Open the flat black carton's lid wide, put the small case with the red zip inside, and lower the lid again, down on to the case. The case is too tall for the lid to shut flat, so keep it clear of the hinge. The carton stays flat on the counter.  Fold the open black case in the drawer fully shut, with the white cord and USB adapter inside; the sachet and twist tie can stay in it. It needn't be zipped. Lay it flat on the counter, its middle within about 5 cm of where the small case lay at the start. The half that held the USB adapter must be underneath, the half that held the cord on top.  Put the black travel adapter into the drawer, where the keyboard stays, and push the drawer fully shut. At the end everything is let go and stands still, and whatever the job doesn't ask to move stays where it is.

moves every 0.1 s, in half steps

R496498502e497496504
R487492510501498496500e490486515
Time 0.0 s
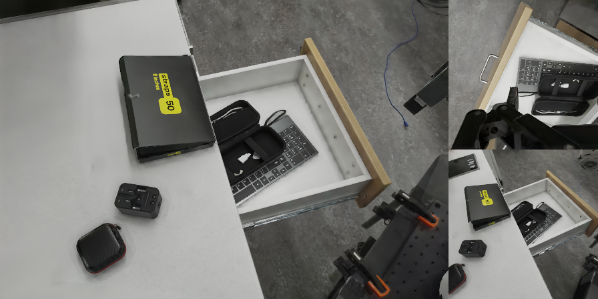C560 R579609338480598507428490431081e660533234

R470482522503496492500e476470533
R448470537504492487500e459452558
R420460550506488483500e436434583
R389458560507484479500e413422608
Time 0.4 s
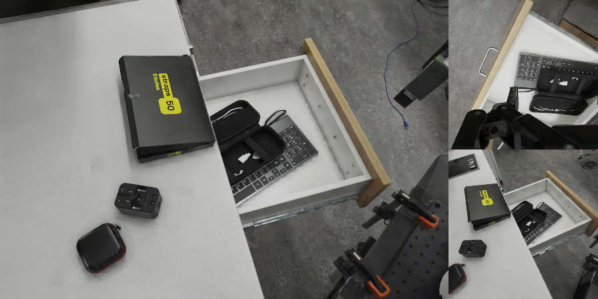C560 R573605340483598508432495427081e656529240

R355464564507480477500e387418629
R320474563507476475500e363420644
R287490553507472475500e340432653
R259508538505468475500e318448658
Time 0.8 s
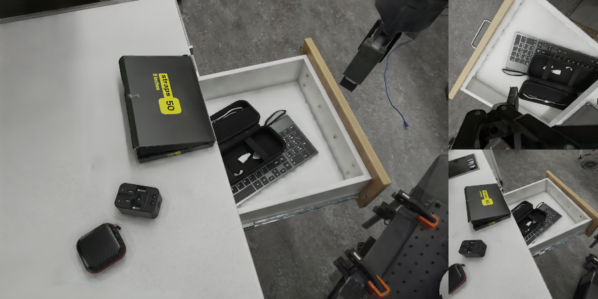C560 R550601345492599510442504419081e641520255

R236528515503464479500e303470653
R300526513502474486500e349486615
R294540495501474488500e344504606
R287552474501472490500e341522598
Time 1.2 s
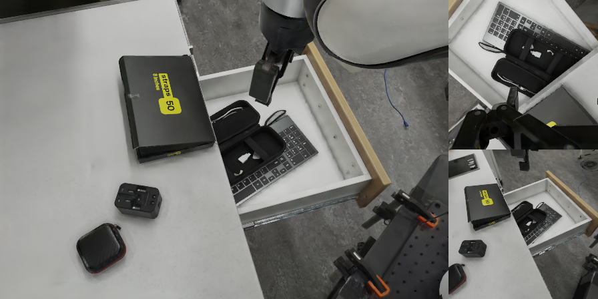C560 R519607342499600510456508410081e618517272

R263566443499468494500e328540594
R251584412495468495500e320556589
R317566436496478497500e363550565
R331570434494480499500e368558557
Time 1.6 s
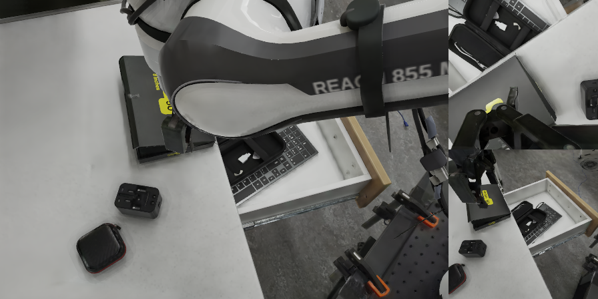C560 R489619328501600506472506404081e597522282

R345568433494482501500e379564547
R347568420492482501500e382570539
R358568415492484501500e391572532
R382560428494488501500e408566523
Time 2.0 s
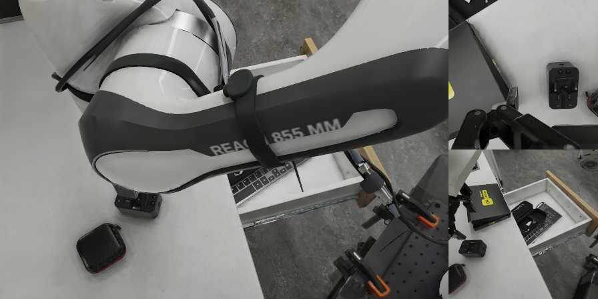C560 R470630315501600501481501402081e583530287

R416540456496492502500e434550518
R446516485e461532511
R466498504
R479488511
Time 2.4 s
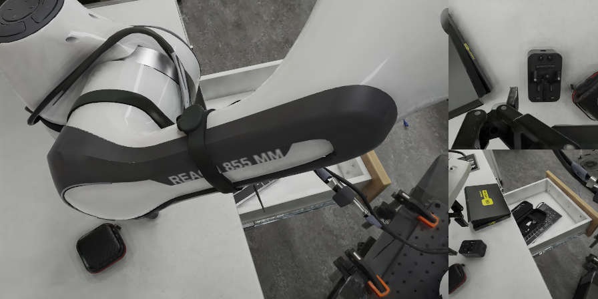C560 R463635310501600499484499401081e576535289

R485486510
R489490507
R491492507
R493494507
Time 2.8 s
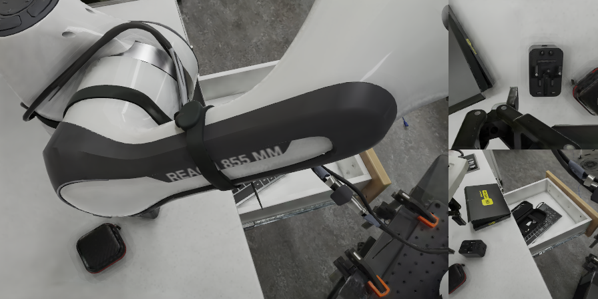C560 R462633311500600499484499401081e576535289

R495498505
R498500500
hold
hold
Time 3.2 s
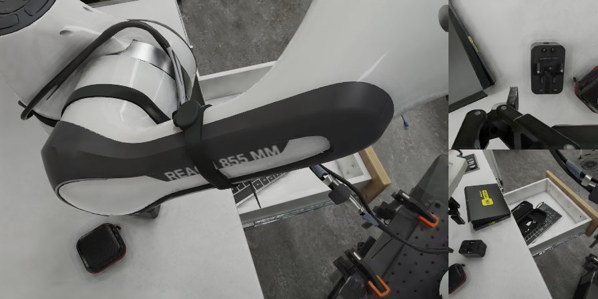C560 R461633311499600500484500401081e576536289

hold
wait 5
R504524501500500498493
R504548503500500498493
R504564503500500498491
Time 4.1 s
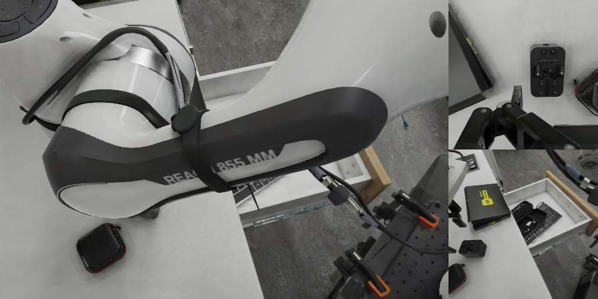C560 R462636311501600500484500401074e575537290

R502574504
R500568504
R499560504
R499552504501500506500
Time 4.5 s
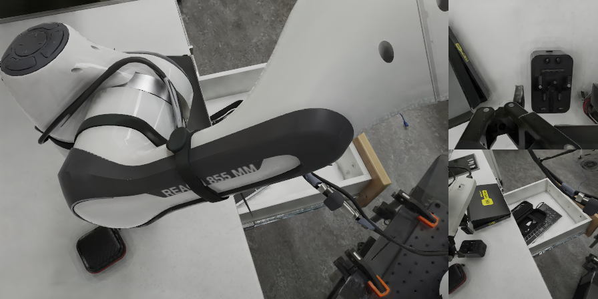C560 R462645311503600499484499401071e572540291

R499548506503500506500
R501546506503500506500
R501548508503500506500
R501536506503500506500
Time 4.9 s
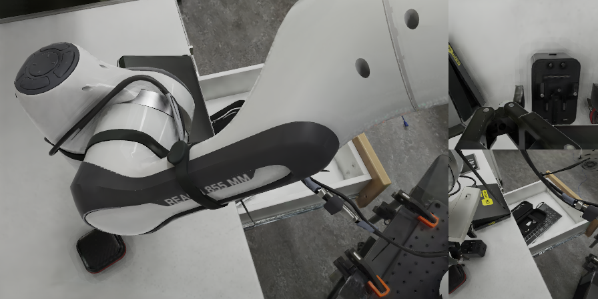C560 R462652311503600499484500401071e571541292

R501522506503500506500
R501512506503500506500
R501504506503500506500
R501504506503500506469
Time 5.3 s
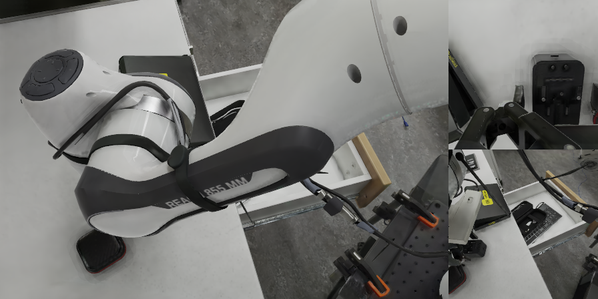C560 R462653311502600499485500401070e570542292

R501504506503500506469
R505504505502500504471
R506502503500500502480
R506498501500500502489
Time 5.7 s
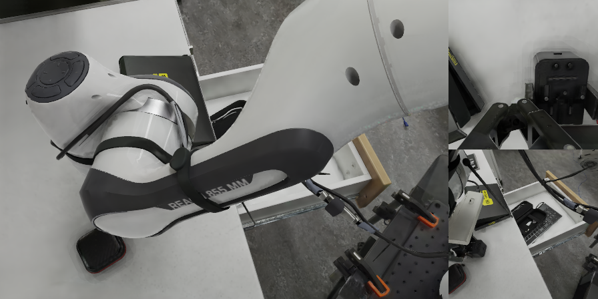C560 R461654311501600500484500401050e570542292

R508492499500500502489
R508468499500500502489
R508444499
R514416500
R522396501
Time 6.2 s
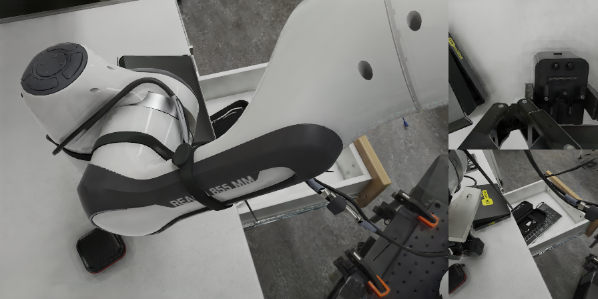C560 R461649312498600501484501401050e572540291

R534400502
R542412501
R538442495495500495490
R531468492493498495490
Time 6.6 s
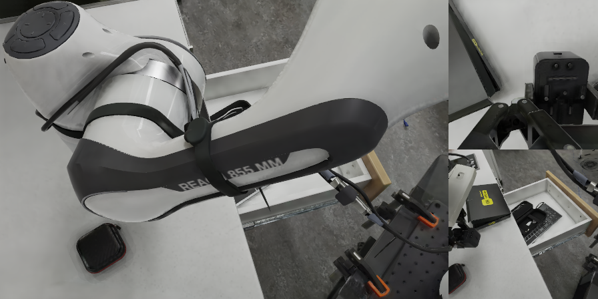C560 R463638314498600503483503401050e576536289

R525484489493498495490
R521490487491498495490
R519490488492498497490
R517488490492498497490
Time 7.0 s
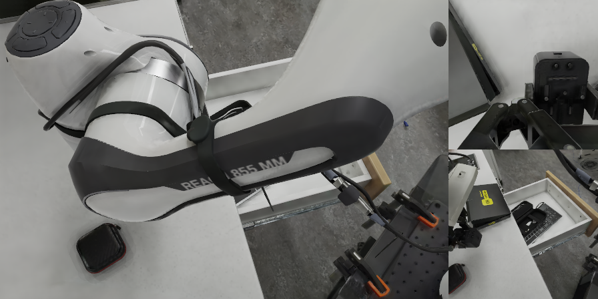C560 R464638313499600502483502402050e577535289

R513486492494496497490
R511488493
R505490495
R501496496
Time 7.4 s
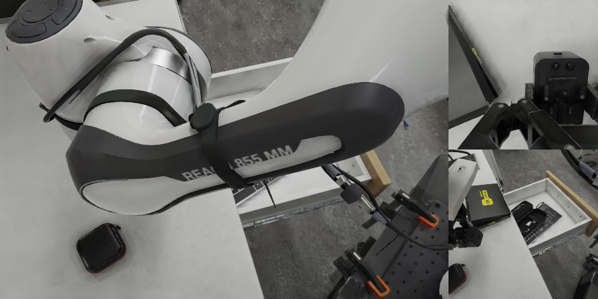C560 R466636312500600500484500401050e578534289

hold
R498504500
R498504500
R498502502
R496502502
R496502502
R496502500
R496502500
R496502500
R523502519500508502490
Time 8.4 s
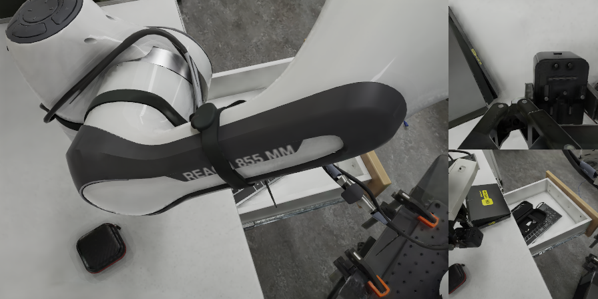C560 R466636312501600500484500401050e579534290

R547504537500514502490
R587504564500526502490
R615500584502534502490
R639496596504540503490
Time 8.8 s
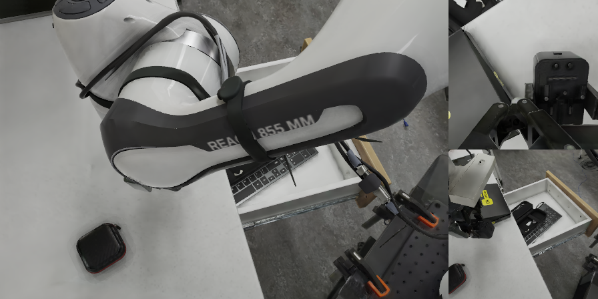C560 R477638321502600498475499403050e584531290

R651494598504544503490
R655494596505544505490
R654496592505546505490
R647502597505544505490
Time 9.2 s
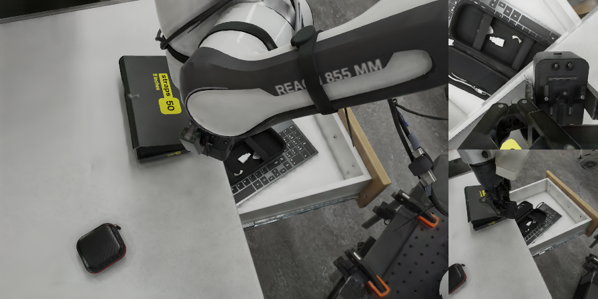C560 R499638338502600498456499410050e595525289

R640508602505544505490
R621522612505542505490
R606534620505540505490
R585546631504536503490
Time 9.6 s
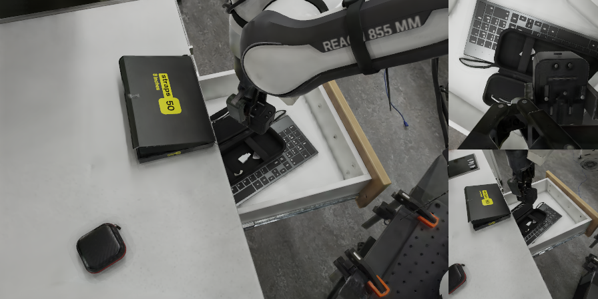C560 R519642355502600498440500420050e601523290

R569556637504534503490
R554566644504530503490
R545574654502530504490
R538578661502528504490
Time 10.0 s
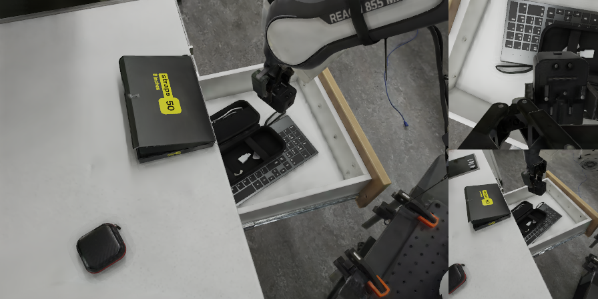C560 R531650375501600499427500431050e600526298

R535580665502526504490
R527598650502522502490
R520616631502518502490
R504638594502512502490
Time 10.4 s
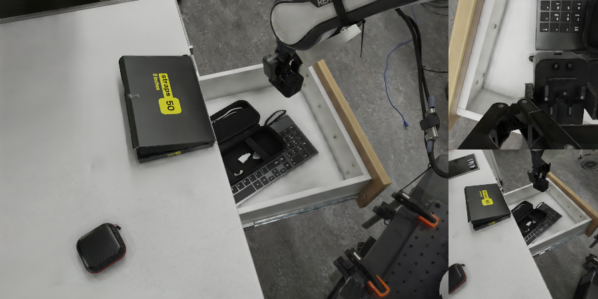C560 R539663393501600498420500441050e596534311

R492652563504506501490
R483644540
R479630527
R481596525
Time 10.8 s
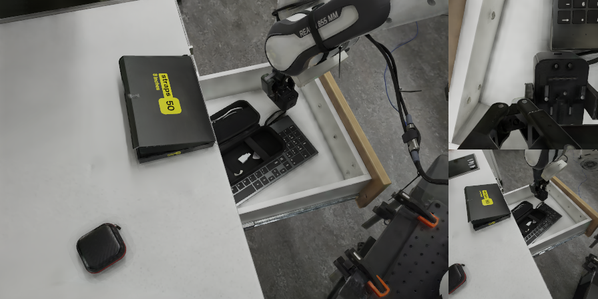C560 R540683397501600498418500442050e590544320

R479568523
R478548521
R480540521
R480530519
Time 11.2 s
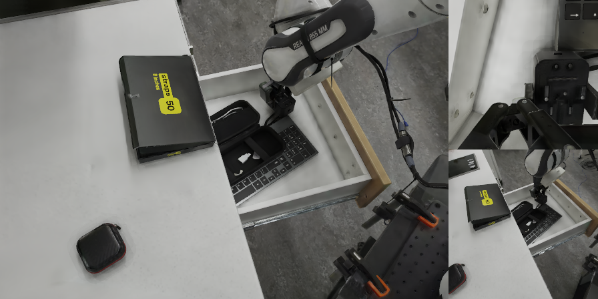C560 R540690398501600498418500442050e588548323

R482526516
R482524514
R484524514
R484524514504500501525
R484522514504500501525
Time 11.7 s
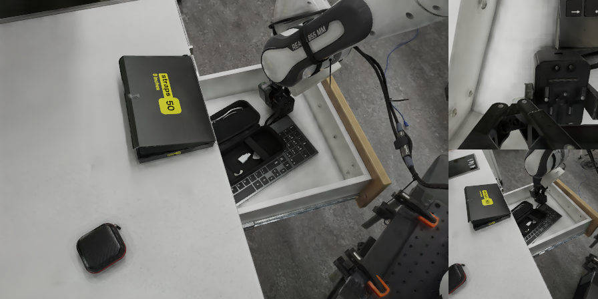C560 R539691399500600499418500442054e587550324

R485520512502500502525
R495510505500500500517
R502496504500500500509
R508486501
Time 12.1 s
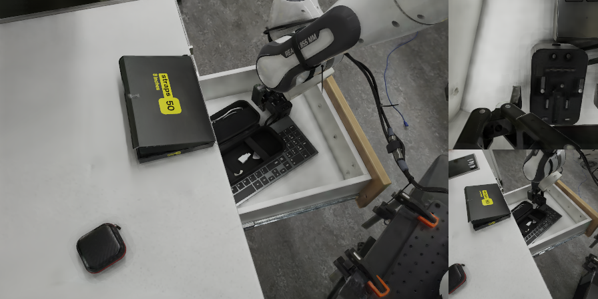C560 R537695400499600500419500442076e586553325

R510484499
R509486495
R509486493
R507488491
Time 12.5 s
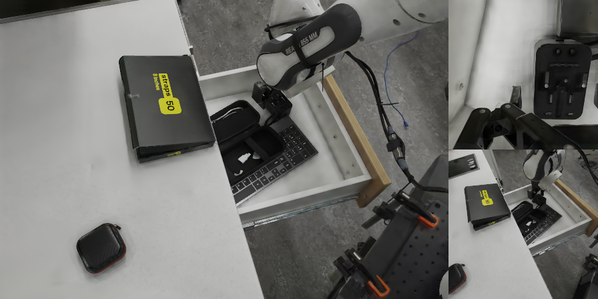C560 R537694401499600501418500442076e586553325

R507490489
R508494487
R508498487
R505500491
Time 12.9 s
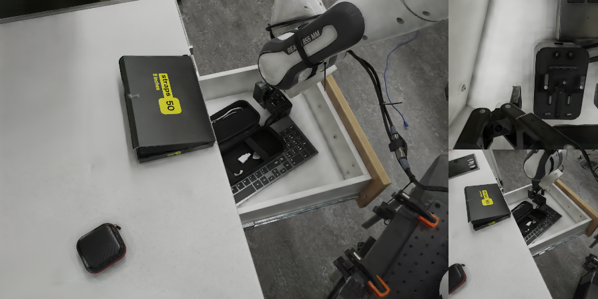C560 R538693400499600501419500442076e586551325

R503500494
hold
hold
hold
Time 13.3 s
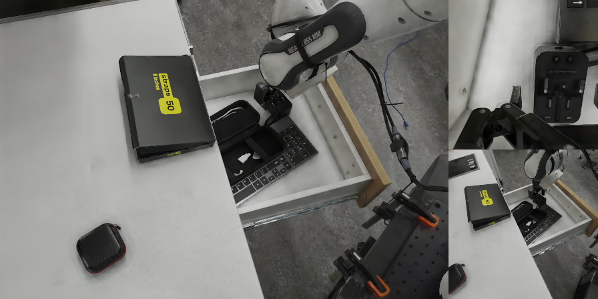C560 R538693399500600500419500442076e586551324

hold
hold
R498500502500500500464
R498500502500500500464
R498500502500500500467
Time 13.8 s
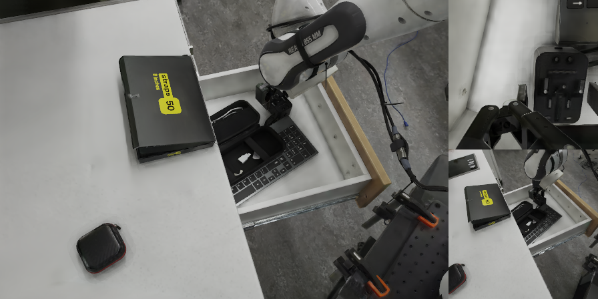C560 R538693399500600500419500442060e586551324

R498500502500500500476
R498500502500500500484
R498502502500500500489
R496500502500500500489
R496500502500500500489
R496500502
R497500504
R497500504
R496502502
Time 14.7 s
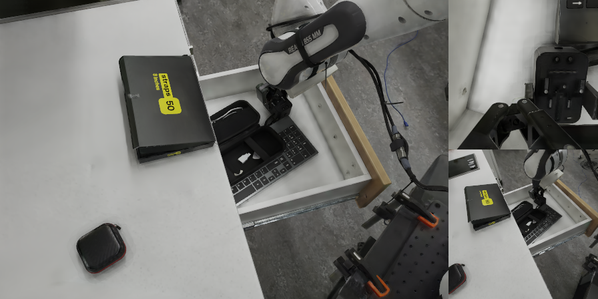C560 R538692399500600500419500442050e586551324

R498502502
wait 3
R492488503500508500490
R489474505500514500490
R470474516500536500490
R454480520500556500490
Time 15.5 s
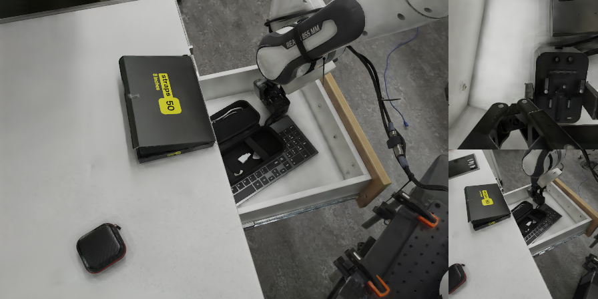C560 R536690401499600499414499449050e586551324

R452492520502558498490
R456508520502552498490
R474526515501536496490
R488538514501524496490
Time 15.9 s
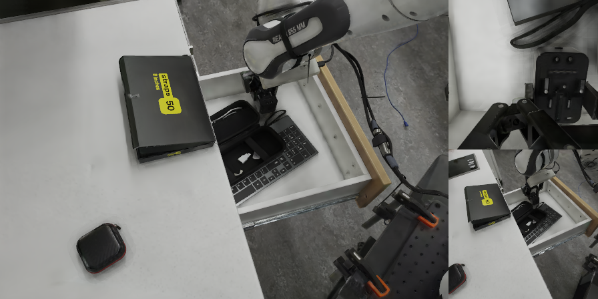C560 R529689402499600499405498468050e583553324

R500534514501514496490
R503522512504510498490
R503512512504508498490
R501504510504508498490
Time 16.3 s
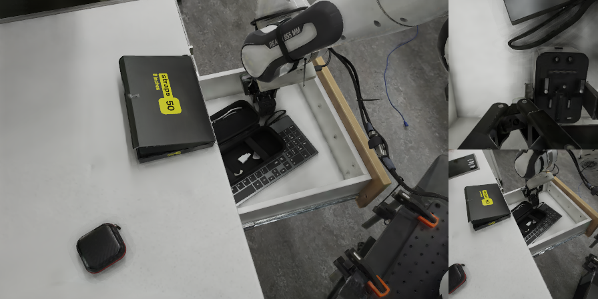C560 R529692402499600498404499471050e582556325

R501504510504506498514
R501504508504506498513
R501504506504506498513
R498504502502504500506
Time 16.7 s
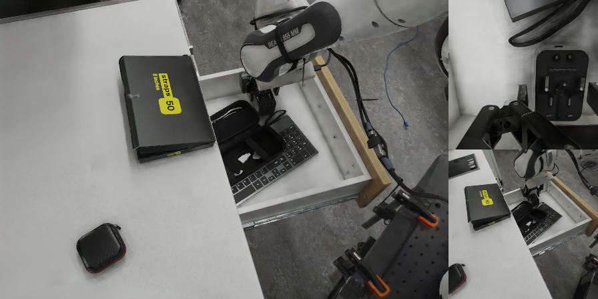C560 R530692403500600499404500473064e581556324

R500506500
R500506502
R502504502
hold
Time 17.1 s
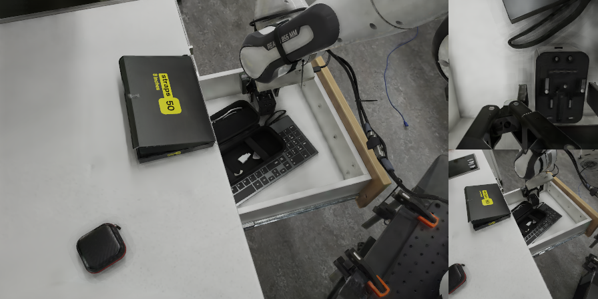C560 R530693403501600499404500474063e580556324

hold
hold
hold
hold
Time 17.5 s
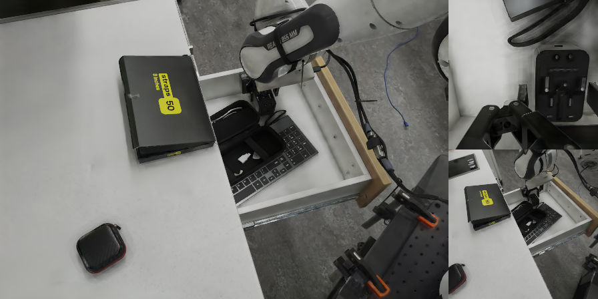C560 R530693404500600500404500474063e580556324

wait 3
R502480498
R501458496
R501428496
R503400496
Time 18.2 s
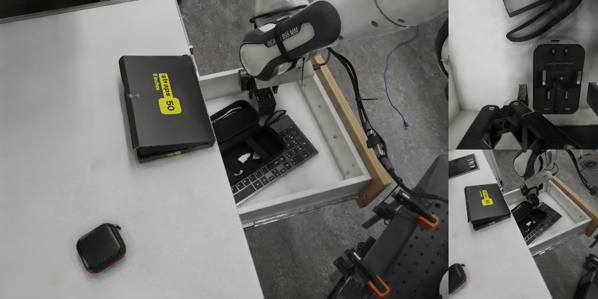C560 R528690405499600501404499474063e581555323

R508362485498498498500
R515334474498496496500
R521316455499492492507
R527308438503488490507
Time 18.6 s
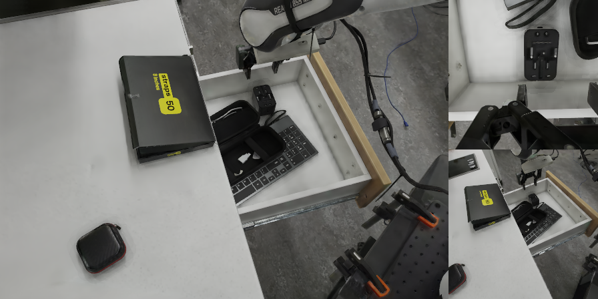C560 R526669406497600503404498472068e586545317

R529310422506484487510
R531314411508484487505
R517330395516474484508
R502344383522464481500
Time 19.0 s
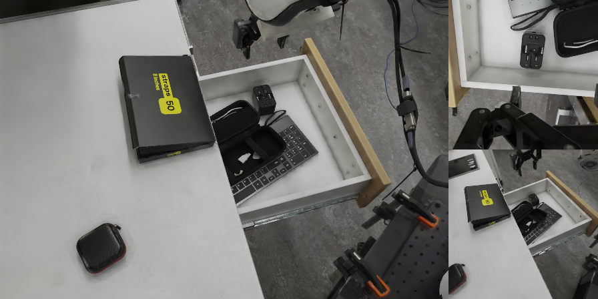C560 R524642397500600510408504462078e593532304

R478384370531452476505
R458416360537444475500
R443456362541438473500
R432482371545434476500
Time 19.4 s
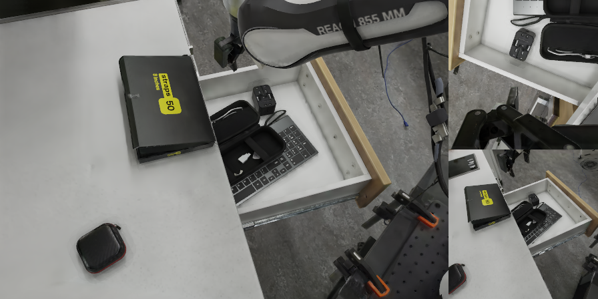C560 R514630379506596529424523439081e597524291

R427496382548434478500
R424502391548434478500
R422500395546434480500
R419496397546432480500
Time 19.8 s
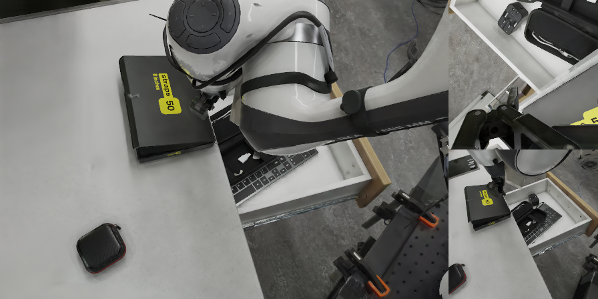C560 R499632361502586552452546425081e596523285

R415492402548432480500
R411494402548432480500
R406496405548434480500
R404498405548434480500
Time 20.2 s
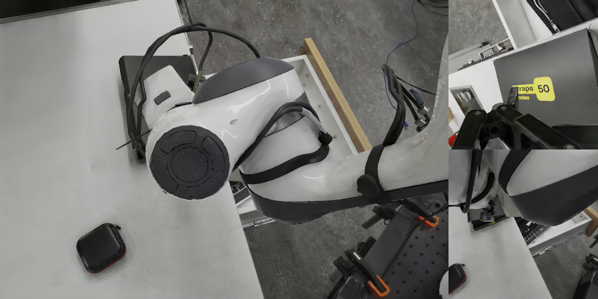C560 R484632343487573568485566426081e592524281

R399502416550436480500
R394502422550438482500
R387512454544450484500
R381520481539460489500
